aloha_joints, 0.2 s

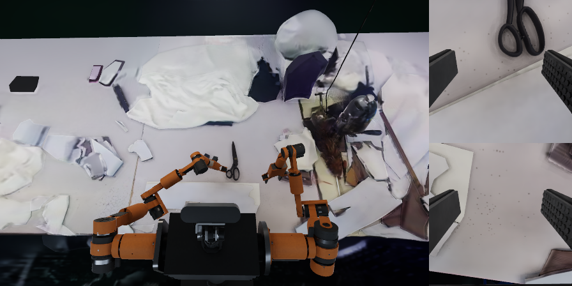R joints 135 -76 -100 -91 24 133 2, 418 -321 133, 0 0 -100, 21 -98 0, 71. L joints -118 -100 148 -88 -18 86 -42, 500 -25 111, 21 -36 -91, -40 -88 26, 72. Camera -143 -28 1472, 52 2 -85, 0 -100 -2
[-2.060, -1.745, 2.579, -1.543, -0.320, 1.505, -0.731, 0.99, 2.359, -1.319, -1.753, -1.595, 0.425, 2.316, 0.033, 0.97]

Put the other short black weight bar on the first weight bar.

[-2.020, -1.752, 2.604, -1.569, -0.293, 1.545, -0.640, 1.00, 2.359, -1.319, -1.753, -1.595, 0.425, 2.316, 0.033, 1.00]
